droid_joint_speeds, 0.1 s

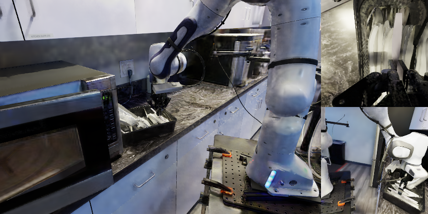R joints -25 12 2 -132 0 144 25, 486 -206 74, 0 2 -100, 75 66 1, 10. Camera 232 618 497, 26 -87 -41, -96 -28 -1

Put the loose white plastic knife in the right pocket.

[0.00, 0.07, 0.00, -0.01, -0.01, 0.08, 0.01, 1.00]
